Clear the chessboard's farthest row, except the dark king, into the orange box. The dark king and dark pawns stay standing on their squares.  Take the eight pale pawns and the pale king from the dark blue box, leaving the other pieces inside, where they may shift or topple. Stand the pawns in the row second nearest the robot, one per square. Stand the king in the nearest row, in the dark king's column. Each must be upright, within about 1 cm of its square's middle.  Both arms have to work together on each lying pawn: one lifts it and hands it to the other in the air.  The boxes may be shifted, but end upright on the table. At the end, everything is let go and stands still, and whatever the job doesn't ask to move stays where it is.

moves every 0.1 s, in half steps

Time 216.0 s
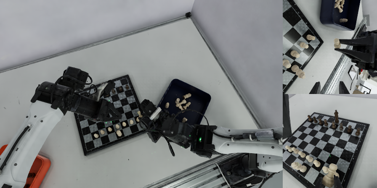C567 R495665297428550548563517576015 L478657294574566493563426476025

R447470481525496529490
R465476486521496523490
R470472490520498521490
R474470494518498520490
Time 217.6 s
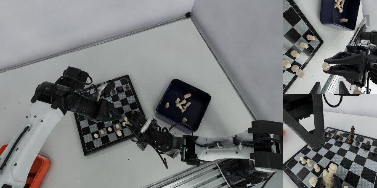C567 R484664292419531550556515582015 L478657294574566493563426476025

R494482500505500509490
R496488500502500505490
R497494501
hold
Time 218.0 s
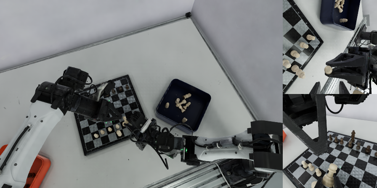C567 R483662292418527550555515582015 L478657294574566493563426476025

hold
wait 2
L504502501499504502500
L507506503499510504500
L509508504498512506500
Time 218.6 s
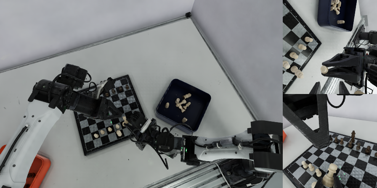C567 R483662292418527550555515582015 L479652296575566495562427472025

L506530500492512510500
L504548489484510513500
L504548484484510513500
L504542484485510511500
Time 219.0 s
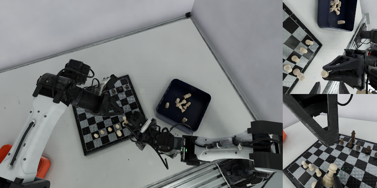C567 R483662292418527550555515582015 L480653297573568492563428469025

L502536484487508510500
L501536486487508510500
L503542482485510511500
L509544482489508511500
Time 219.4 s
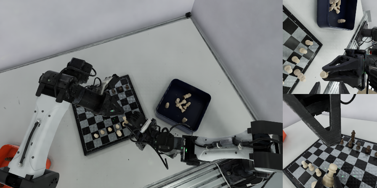C567 R483662292418527550555515582015 L481654298572569490563429467025

L506548479487506510500
L503542482486504509500
L501536487489502506500
L499534493491502507500
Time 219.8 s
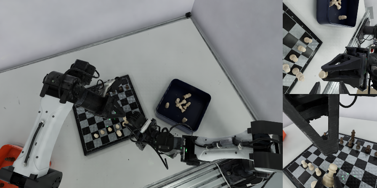C567 R483662292418528550555515582015 L481655296571570487563430467025

L499534493491502507500
L498534495491502505500
L500532496491502505500
L500524496494500504500
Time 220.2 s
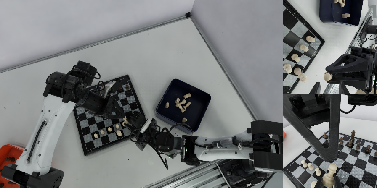C567 R483662292418528550555515582015 L481659296569571485565430469025

L501510496
L501498496
L501496496
L499496497
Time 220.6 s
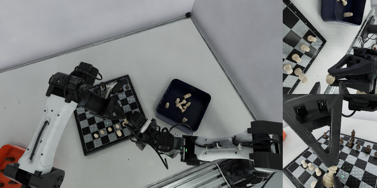C567 R483662292418528550555515582015 L481660295568571484565431469025

L499496497
L498492499
L500482504505500498500
R500496500 L501472507508500497500
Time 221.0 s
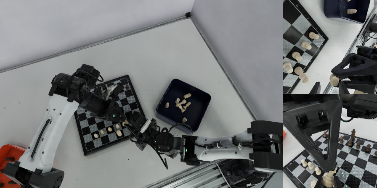C567 R483663292418529550555514582015 L481662294568571482566430472025

R500494500 L501474507508500497500
R500494500 L500482504
R500496500
R500496500 L499504497
